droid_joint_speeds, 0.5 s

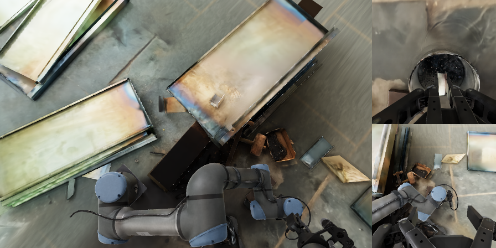R joints -72 -53 -113 -77 83 15, 370 -309 605, 47 2 -89, 2 -100 -1, 88. L joints -132 -145 -83 -42 90 44, 442 -315 53, 0 -1 -100, -100 -6 0, 15. Camera 165 15 1511, 19 18 -97, 70 -72 0

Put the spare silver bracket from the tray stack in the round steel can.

[0.00, 0.00, 0.00, 0.00, 0.00, 0.00, 0.00, 0.00, -0.03, 0.01, 0.02, 0.00, 0.00, 1.00]
